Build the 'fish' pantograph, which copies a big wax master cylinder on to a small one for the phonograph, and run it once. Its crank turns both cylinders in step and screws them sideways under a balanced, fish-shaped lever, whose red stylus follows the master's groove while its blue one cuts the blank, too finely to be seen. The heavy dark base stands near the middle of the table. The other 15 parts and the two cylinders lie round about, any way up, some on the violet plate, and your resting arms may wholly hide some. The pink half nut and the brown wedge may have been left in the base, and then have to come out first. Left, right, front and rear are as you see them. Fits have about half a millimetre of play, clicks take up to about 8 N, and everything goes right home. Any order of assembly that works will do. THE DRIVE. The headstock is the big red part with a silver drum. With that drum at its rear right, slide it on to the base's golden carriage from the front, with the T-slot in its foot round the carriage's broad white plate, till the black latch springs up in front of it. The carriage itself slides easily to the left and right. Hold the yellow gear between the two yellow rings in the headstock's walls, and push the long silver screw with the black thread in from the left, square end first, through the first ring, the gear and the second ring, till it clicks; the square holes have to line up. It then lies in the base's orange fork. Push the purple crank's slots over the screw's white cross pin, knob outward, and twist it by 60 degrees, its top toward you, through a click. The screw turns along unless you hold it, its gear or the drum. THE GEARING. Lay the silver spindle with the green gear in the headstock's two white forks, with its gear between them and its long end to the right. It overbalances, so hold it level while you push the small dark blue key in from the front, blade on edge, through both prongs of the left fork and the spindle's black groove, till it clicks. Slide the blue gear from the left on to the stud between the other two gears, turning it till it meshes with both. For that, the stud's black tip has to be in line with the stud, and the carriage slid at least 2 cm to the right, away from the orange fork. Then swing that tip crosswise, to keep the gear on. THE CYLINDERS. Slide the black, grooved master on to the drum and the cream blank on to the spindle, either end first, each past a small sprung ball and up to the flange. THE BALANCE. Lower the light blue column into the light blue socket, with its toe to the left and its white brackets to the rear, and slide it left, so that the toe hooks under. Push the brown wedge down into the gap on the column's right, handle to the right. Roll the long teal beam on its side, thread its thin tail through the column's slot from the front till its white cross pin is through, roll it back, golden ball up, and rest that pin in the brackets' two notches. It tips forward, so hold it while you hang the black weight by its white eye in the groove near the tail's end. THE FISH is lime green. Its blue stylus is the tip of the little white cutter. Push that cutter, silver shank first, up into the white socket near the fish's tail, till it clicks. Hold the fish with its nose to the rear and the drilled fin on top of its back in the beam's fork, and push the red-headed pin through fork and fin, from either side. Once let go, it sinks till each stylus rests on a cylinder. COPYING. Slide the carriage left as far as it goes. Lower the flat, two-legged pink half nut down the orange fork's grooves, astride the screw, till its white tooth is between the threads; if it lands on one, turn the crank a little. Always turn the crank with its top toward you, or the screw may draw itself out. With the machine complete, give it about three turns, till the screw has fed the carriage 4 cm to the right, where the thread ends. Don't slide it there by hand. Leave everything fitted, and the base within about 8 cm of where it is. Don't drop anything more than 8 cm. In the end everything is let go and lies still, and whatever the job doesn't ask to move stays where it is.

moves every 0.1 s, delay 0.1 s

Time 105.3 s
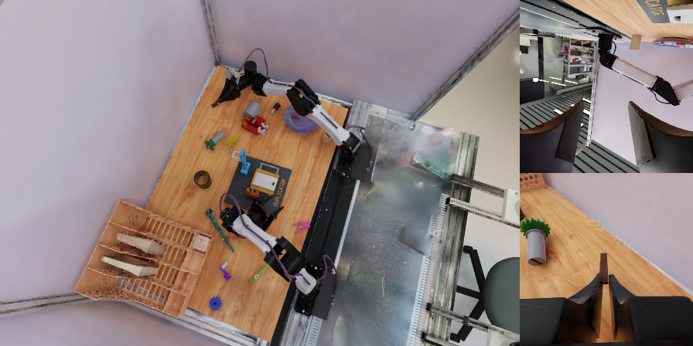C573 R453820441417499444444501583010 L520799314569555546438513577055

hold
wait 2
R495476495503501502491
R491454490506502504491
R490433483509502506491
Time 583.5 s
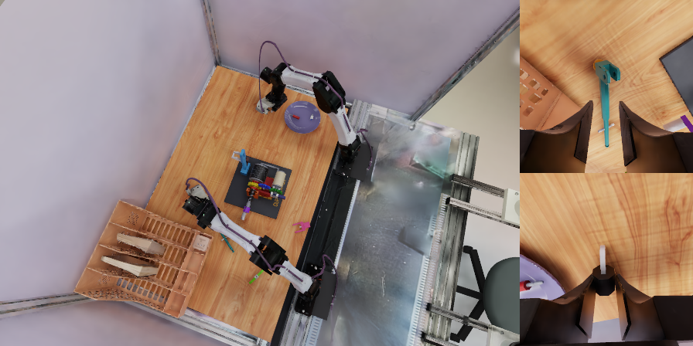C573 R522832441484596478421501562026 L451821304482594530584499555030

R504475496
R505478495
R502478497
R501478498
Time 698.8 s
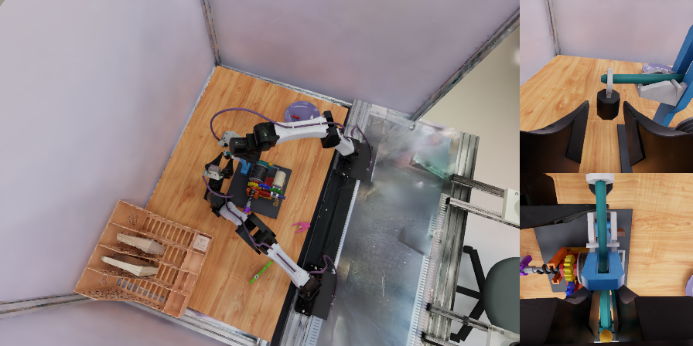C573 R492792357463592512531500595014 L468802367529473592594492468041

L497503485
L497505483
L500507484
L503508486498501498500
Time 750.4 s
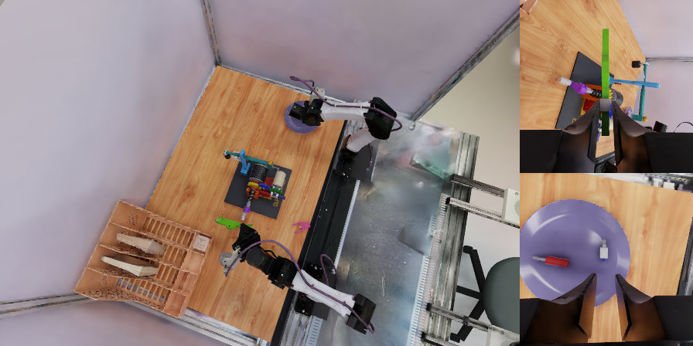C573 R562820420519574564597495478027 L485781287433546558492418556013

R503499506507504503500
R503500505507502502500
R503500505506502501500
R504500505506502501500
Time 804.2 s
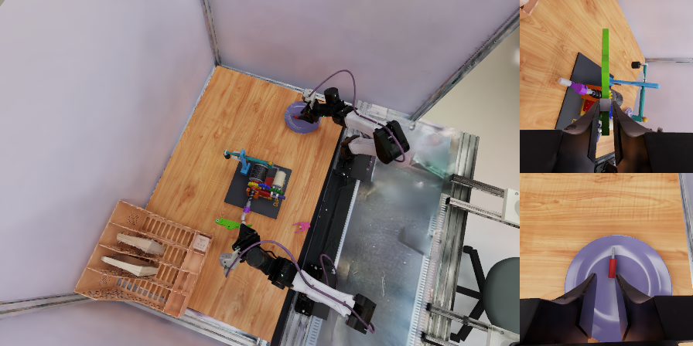C573 R548819422417549526532503595026 L485781287433546558492418556013

R506506504502502499500
R504505504
R502503503
R501503502
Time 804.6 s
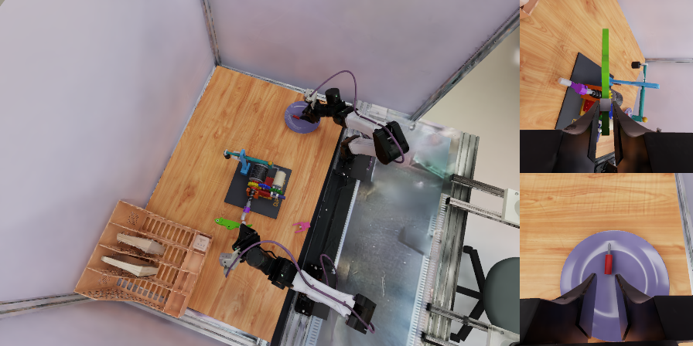C573 R550820423418549528534503594026 L485781287433546558492418556013

R501503502
R501503501
R501503501
R501504501
R501502501
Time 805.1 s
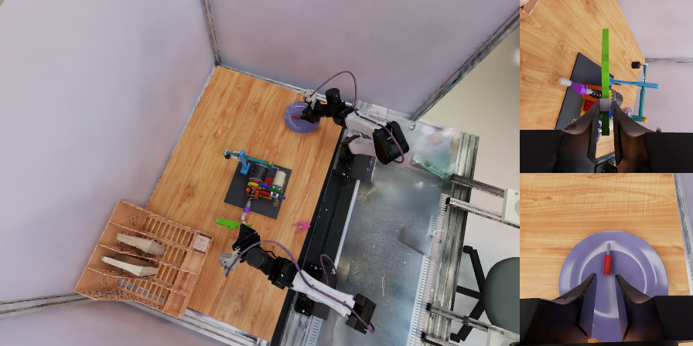C573 R550820423418549529533501594026 L485781287433546558492418556013

hold
hold
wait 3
R498500502497503493500
R496499504494505486500
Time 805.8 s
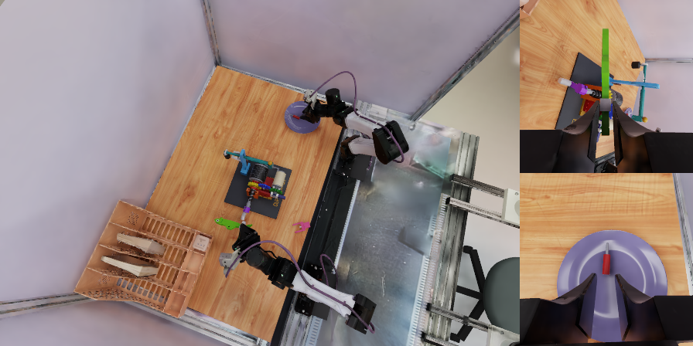C573 R550821424418549529534501594026 L485781287433546558492418556013

R492505506491506481500
R488507508491506479500
R492516506492506484500
R497519502494506489500
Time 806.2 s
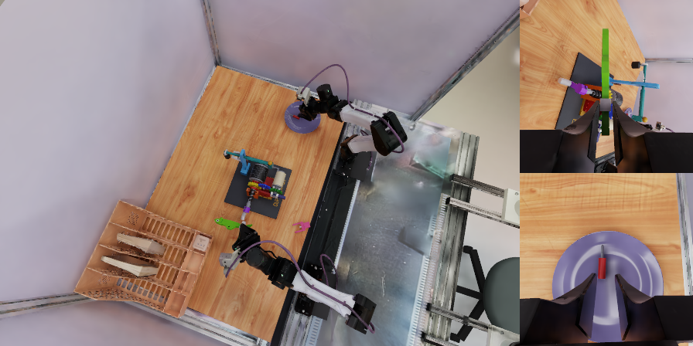C573 R547822426428563529537500593026 L485781287433546558492418556013

R498514501497504495500
R495508502499503499500
R493504501
R492504500
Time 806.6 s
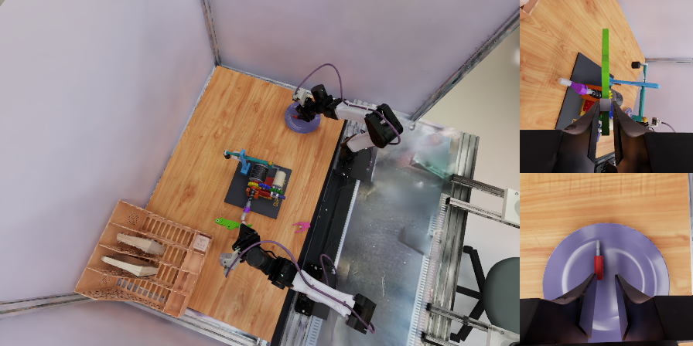C573 R548828427435570530541500591026 L485781287433546558492418556013

R492506498
R492507498
R493510497
R494509497
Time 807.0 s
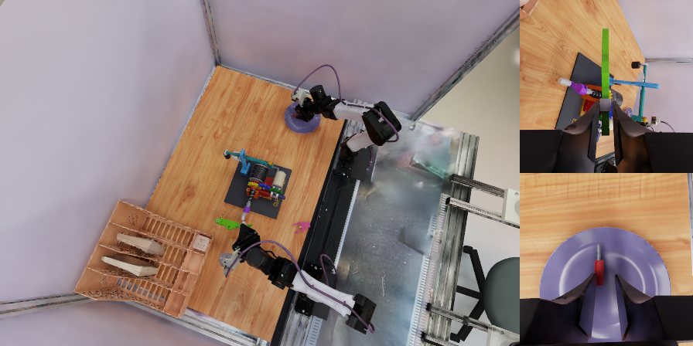C573 R547829428434569531542499591026 L485781287433546558492418556013

R494504497
R494501497
R495501495
R495501495
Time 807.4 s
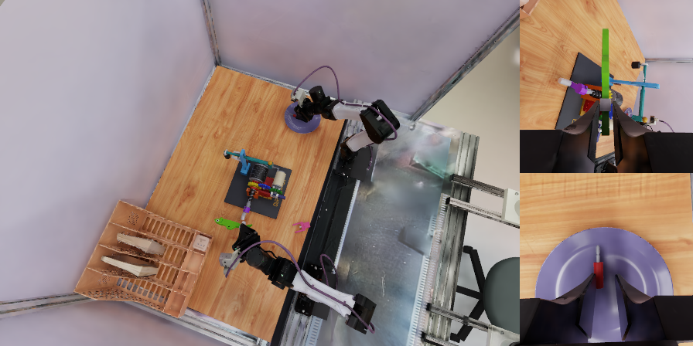C573 R546831429434569531542499591026 L485781287433546558492418556013

R496501495
R497501496
R499501497
R499501498
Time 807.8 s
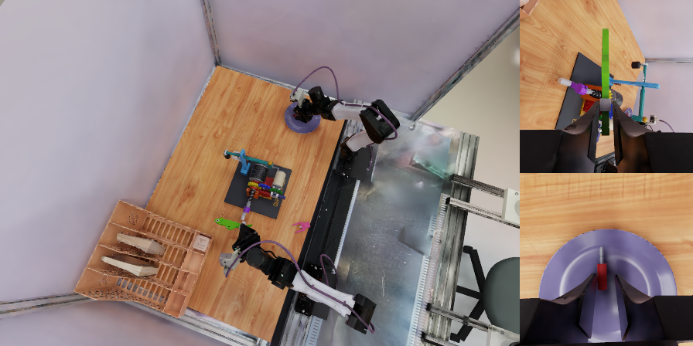C573 R545831428434569530542500591026 L485781287433546558492418556013

hold
hold
hold
hold
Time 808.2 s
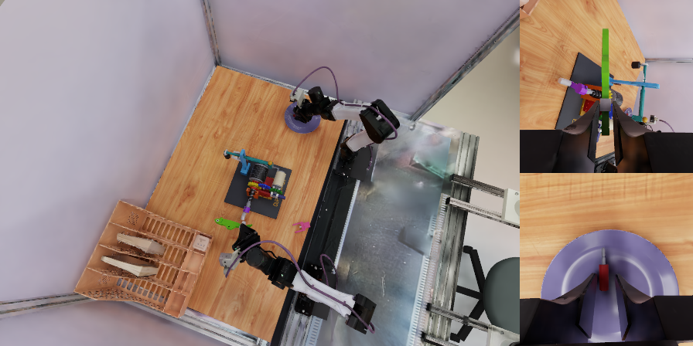C573 R545831428434569530542500591026 L485781287433546558492418556013

R501501500499499499473
R501501500499499499473
R501501500499499499484
R501501499499499499489
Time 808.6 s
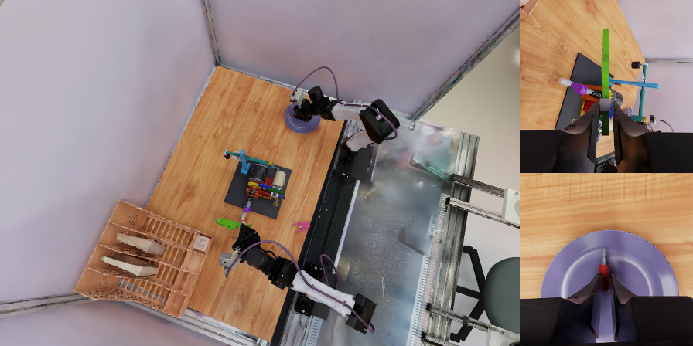C573 R545831428434568530542500591011 L485781287433546558492418556013

R501501499499499499489
R501501499499499499489
R501494499
R501487498
R501474498
R500461498
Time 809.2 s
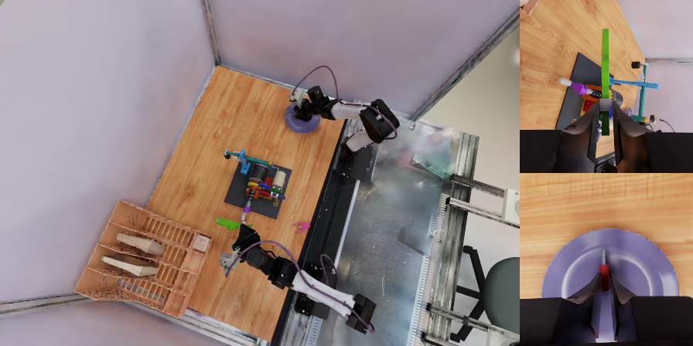C573 R545831427435571528541501591011 L485781287433546558492418556013

R498462501502500503490
R496470503504500504490
R498485501502500502490
R498492501
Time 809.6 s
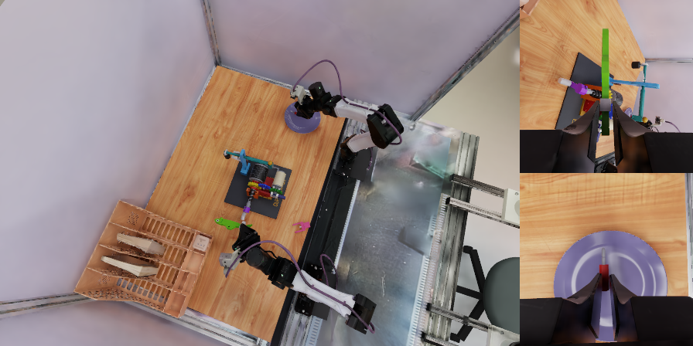C573 R546823426435571528541501591011 L485781287433546558492418556013

R496490504503500503490
R495488506504500504490
R494488506504500504490
R494488506504500504490
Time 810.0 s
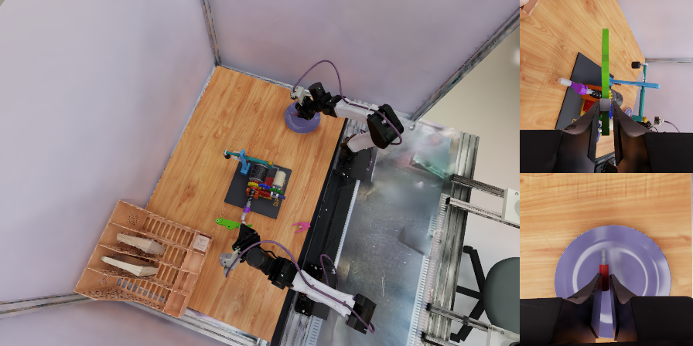C573 R547824426436572527541502591011 L485781287433546558492418556013

R494489505503500503490
R495492505503500503490
R497496503
hold
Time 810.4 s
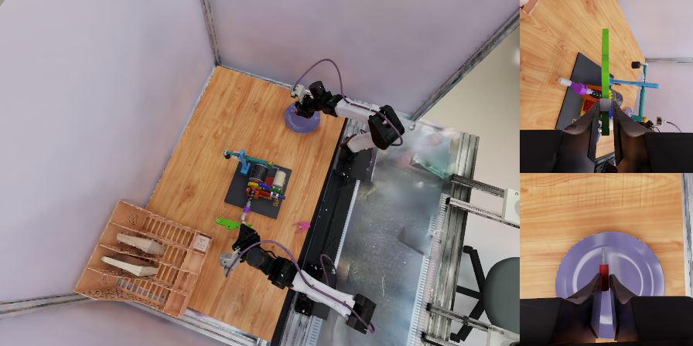C573 R545821427434570529541501591011 L485781287433546558492418556013

hold
R501502498
R501503498
R501503498
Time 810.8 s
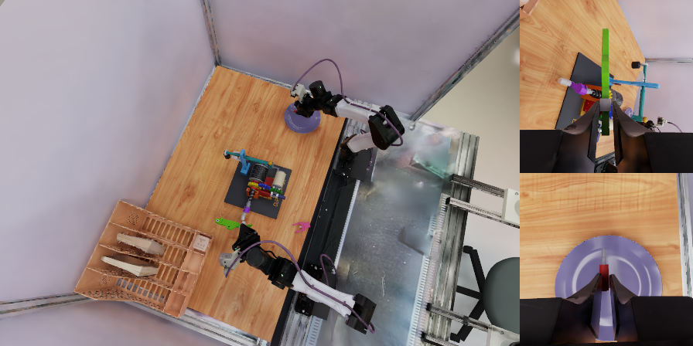C573 R545820428434569530541500591011 L485781287433546558492418556013

R501503498
R502503498
R502503498
R501503498
R501503498
R497501494499495498490 L489495510501503503490
R492499490499490496490 L478490519502506506490
R488497487498486495490 L469483528504508509490
R489496489498487495490 L474474526505509511490
R488494490499486495490 L473461531507510516490
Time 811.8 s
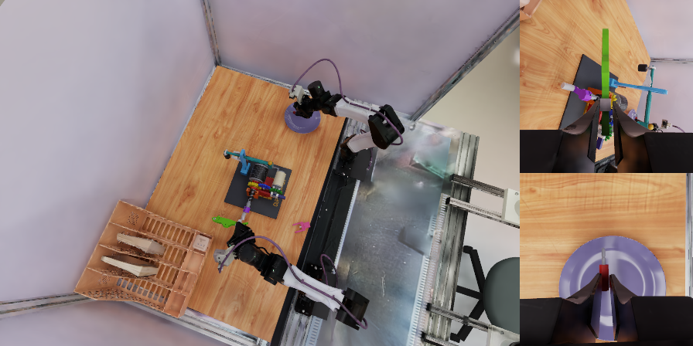C573 R543820426433570525535500594012 L479786291436550558490419558013

R489494488499485494490 L471459534508511518490
R487494485499482493490 L467463540507512519490
R489495487499485494490 L473469532506511516490
R490496486498485495490 L483469536504509513490
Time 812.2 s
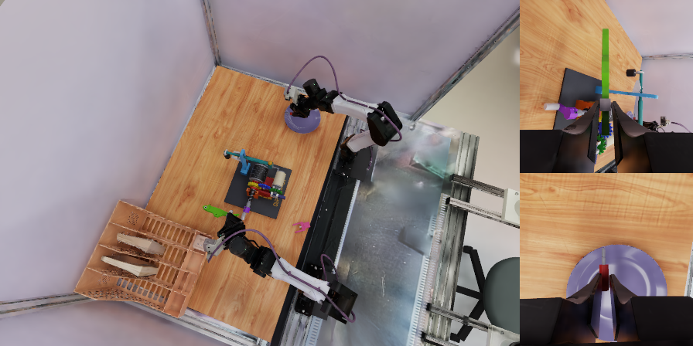C573 R539818423433572516523499597012 L471783299436542565502417555013

R491496484498484494490 L490466541502507510490
R488494482498482494490 L492466550500506508490
R491494485498485495490 L491473536500503507490
R492495483498485495490 L501483527495498501490
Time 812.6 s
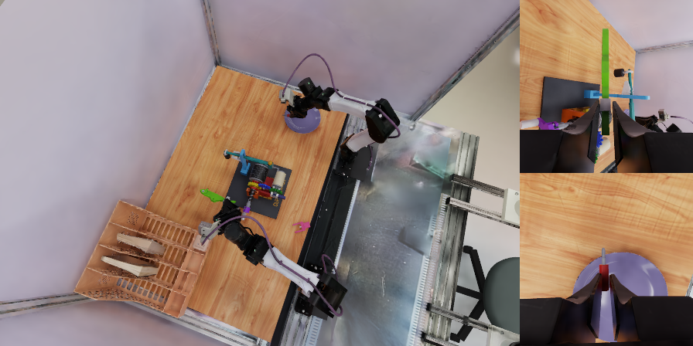C573 R536816420433574507509499600012 L469778313440537571512416554013

R493495482498484495490 L512489523491494496490
R490494479498481494490 L520487529488492494490
R488492478498480495490 L528487526486491494490
R489491477497479495490 L531493516484489493490
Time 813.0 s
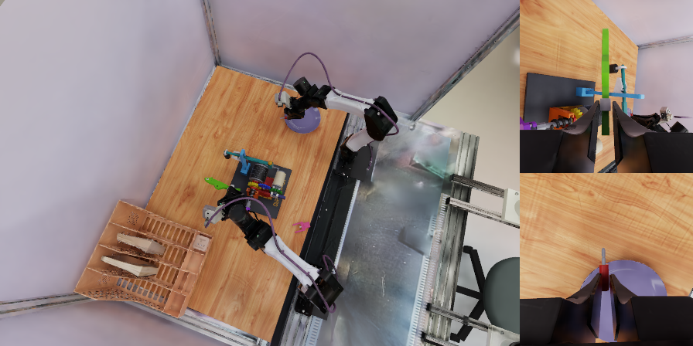C573 R532814416435576498495499600012 L474775324441543568511421560013

R491492475497479495490 L533497507482487493490
R492492474496479495490 L535495500481487496490
R493492473496479495490 L536492495480487499490
R494492473496479495490 L537490490479487501490
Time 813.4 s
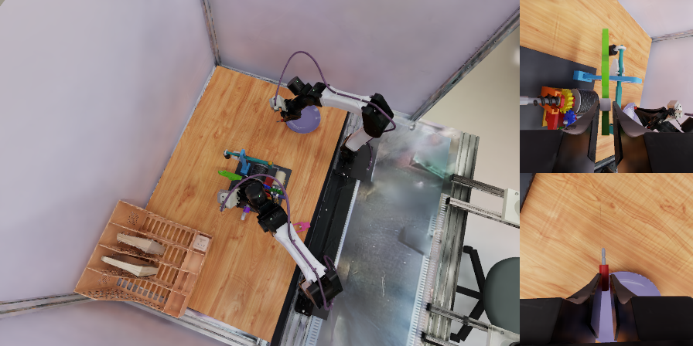C573 R528811411438577486477499597012 L488773331440555558506430571013

R498495479496484495490 L522492486484488501490
R498494477496484495490 L520490481484489504490
R498493476496483495490 L520489476484489507490
R496491473496481496490 L526482476483490510490
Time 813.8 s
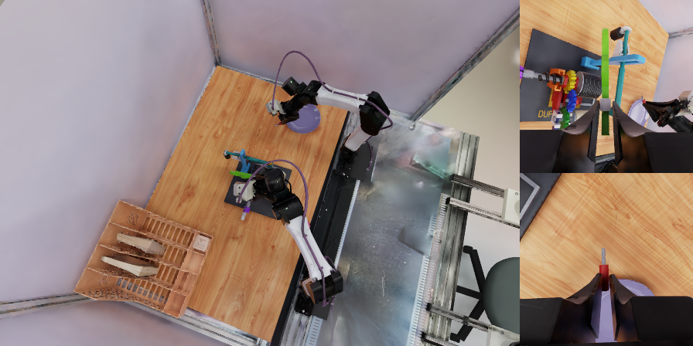C573 R526808406443579476462501593011 L499771331436561547503442581013

R495488468495477496490 L536480479482494514490
R496487464494475496490 L535484477481495517490
R498490469494480496490 L520492476483494515490
R501491469494481496490 L510508483485496514490
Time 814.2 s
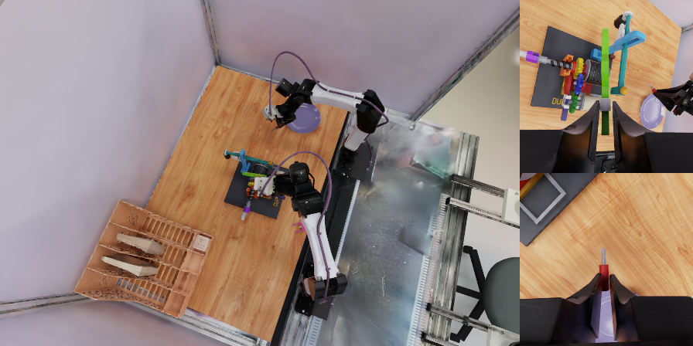C573 R522804399449579465445502584012 L513766330430559540511454588013

R503491469494481496490 L503519490487498513490
R502489469494481496490 L503526496488501513490
R501488468493480497490 L507536500488505512490
R503488468493480496490 L505537502490506512490
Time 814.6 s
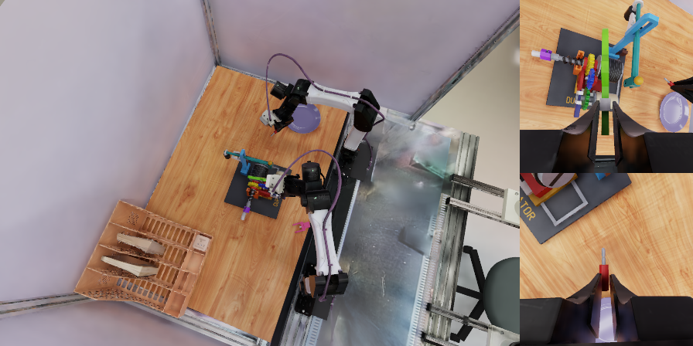C573 R520801393456578456432503573012 L518773329426557534516466593013

R504488468493480496490 L502538503492506512490
R506491473493484496490 L499524502495504510490
R508491472493484496490 L502520507496504511490
R508490471493484496490 L504519511496503513490
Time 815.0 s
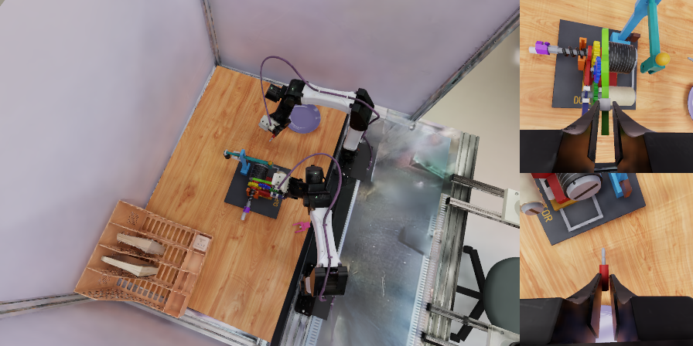C573 R518798386463577447421504561011 L521787330425556535526476594013

R506487468492482496490 L508529513493504514490
R506489472493486496490 L505525508492502512490
R509490474492487496490 L503517512492499512490
R510491476493488495490 L501506515494497513490
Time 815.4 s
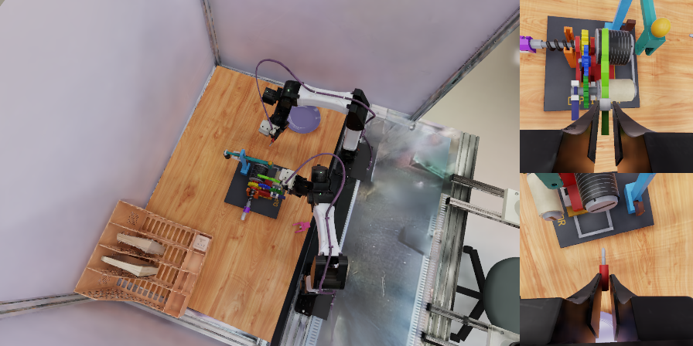C573 R517795380470575441413505550011 L526797334423552537534483593013

R509490476493488496490 L502502518495496513490
R508491477493489496490 L503497519496496512490
R510494482493492495490 L498489511499496510490
R510494484494493495490 L496488507499495509490
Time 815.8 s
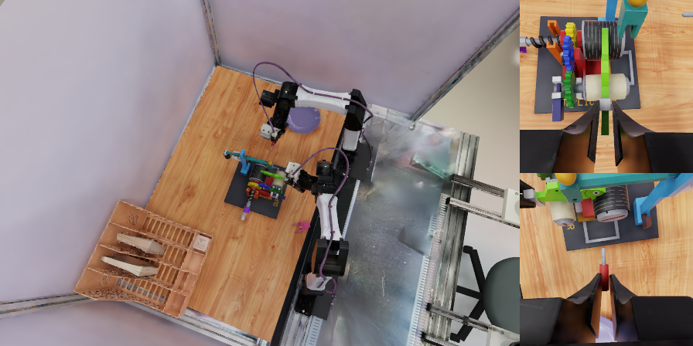C573 R517793376476574437409505541011 L529802341420548535536492593013

R508495485494493495490 L496489503499495509490
R508494484494493495490 L498490504498495509490
R508495485494494495490 L499492503498496508490
R509495486494495495490 L498492502498496508490
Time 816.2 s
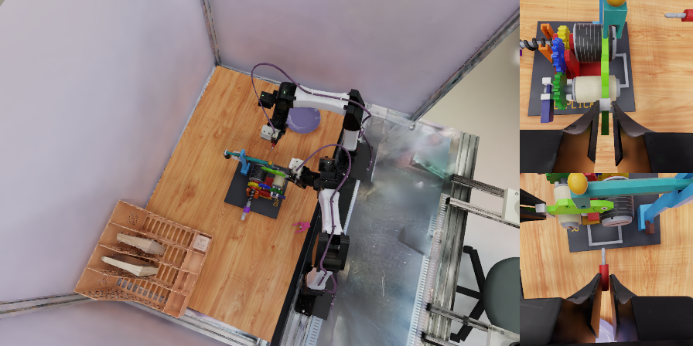C573 R517792374479573435407506537011 L530803344418545534536494593013

R509495486494495495490 L497490502498496508490
R508494486495495496490 L498491503498496508490
R508495487495495496490 L497491501498496507490
R508496488495496495490 L496491498499496506490
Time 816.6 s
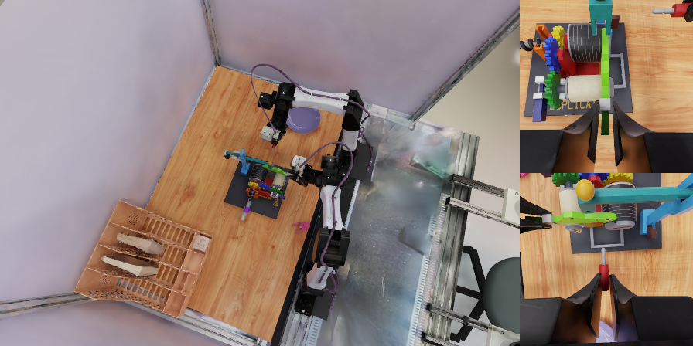C573 R517791373481572433406506534011 L532803346416542533535496593013

R508497490495497495490 L495490495499496505490
R507497491495498495490 L495490495499496504490
R508498491495498495490 L495490495498497505490
R508498491495498495490 L495490495498497505490
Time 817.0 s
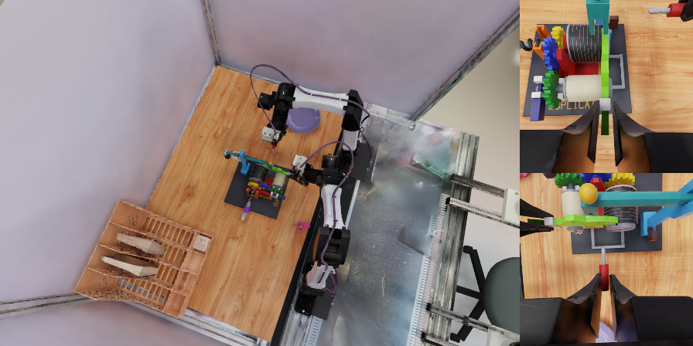C573 R517791372482572433406506533011 L532803347415542533534496594013

R507498492496498495490 L495491495499497504490
R506498494497499496490 L496494496499498503490
R504498497 L497497497
R503499499 L498499498
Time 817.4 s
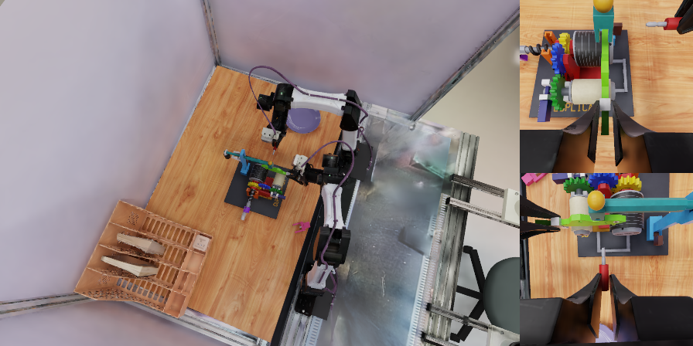C573 R519790370485570430405511531011 L531801346413539531532498595013

L499500500
hold
hold
hold
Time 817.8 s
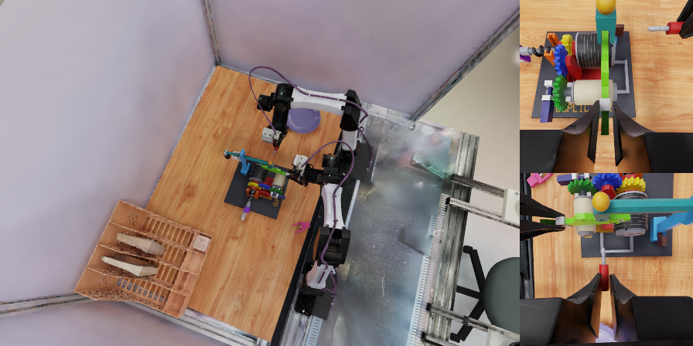C573 R519790369486569429406512530012 L530801345413538530532499595013

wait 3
L497496501499500500490
L494493502498499500490
L493493503
L492496501
L493501498497500500490
L493503496496500500490
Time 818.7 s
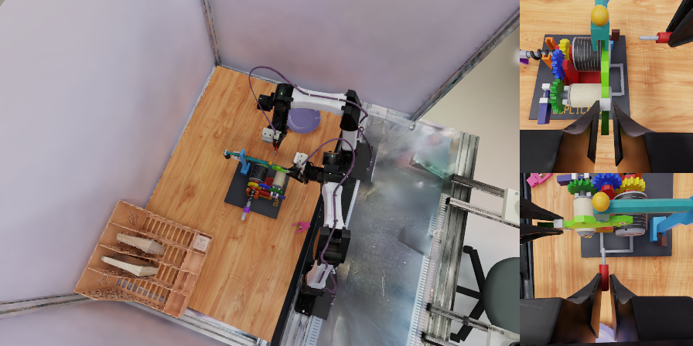C573 R519790369486569429406512530011 L530798347413538530532497595013

L495503497497500500490
L497503497497500499490
L497503497
L497503498
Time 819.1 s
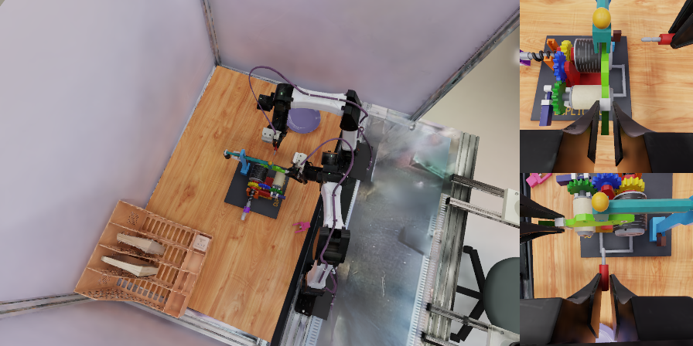C573 R519790370486569429406512530011 L529798347412538530532498595013

L497503498
L499502499
L501502500
L502502501
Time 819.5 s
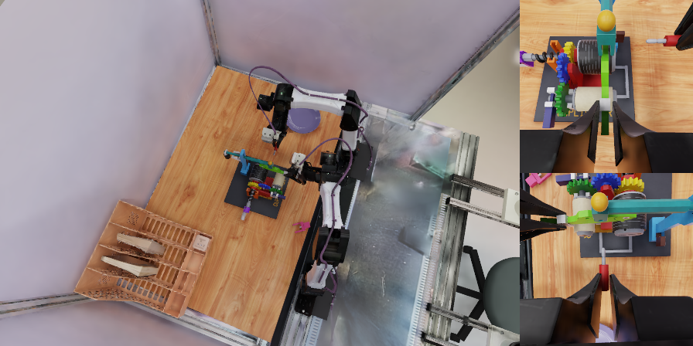C573 R519790370486569429405512530011 L528799346412538528531500595013

L502501501
L502501501
hold
hold
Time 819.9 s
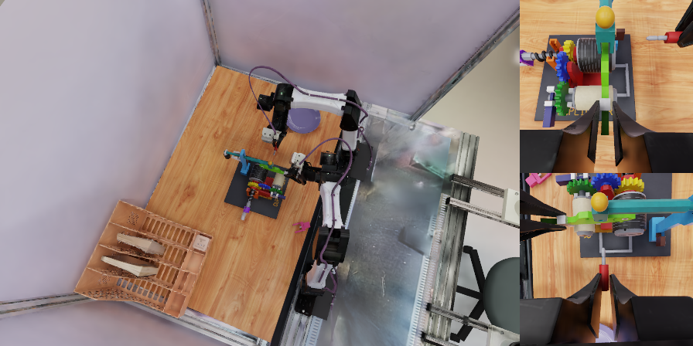C573 R519790370486569429405512530011 L528799346413539529531501595013

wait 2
L498498501
L496498501
L495497502500500501490
L493496502
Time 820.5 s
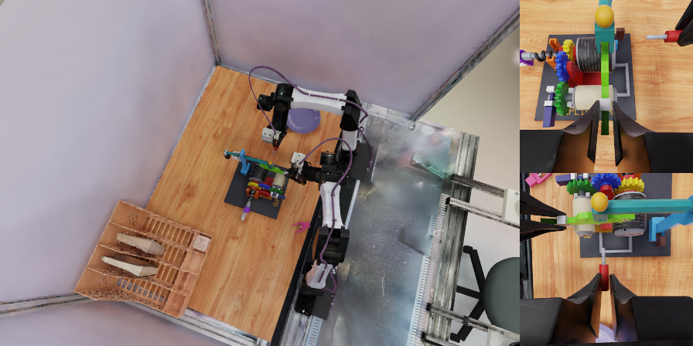C573 R519790370486569429405512530011 L528799346413540529532501595013

L493495503
L493494504
L494493505
L494493505503500500490
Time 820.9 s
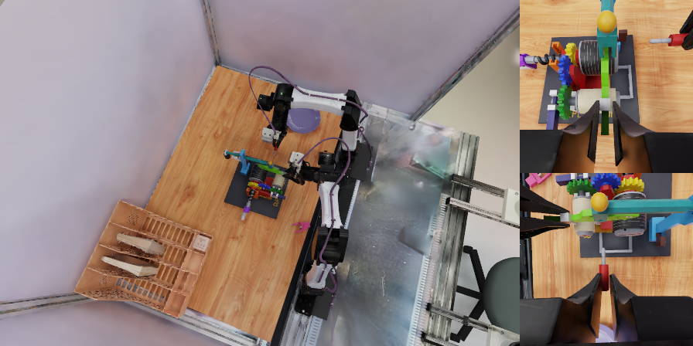C573 R519790370486569429405512530011 L527799346412540528532504595013

L496493505503500500490
L497494505504500500490
L497493505504500500490
L498493505504499500490
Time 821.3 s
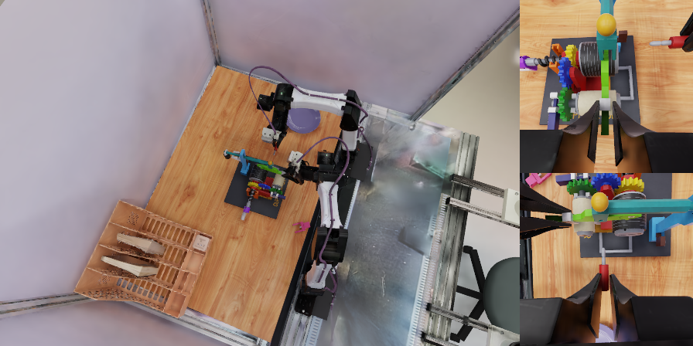C573 R519790370486569429405512530011 L526799346413540528532505595013

L497493504504499501490
L498494503504499501490
L498496502503499501490
L498497500
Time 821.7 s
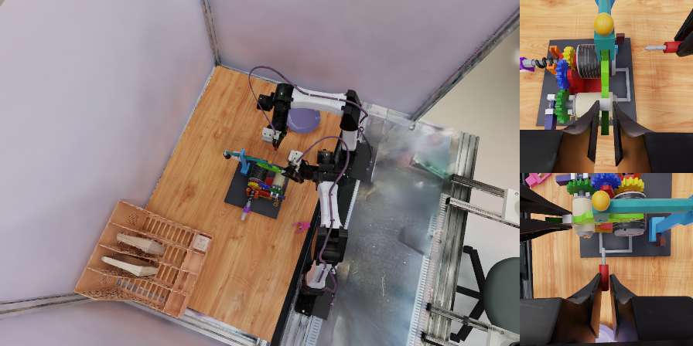C573 R519790370486569429405512530011 L526798347413540529532502595013

L499498498
L499498498
L500499498
L500499498
L500499498
L500499498
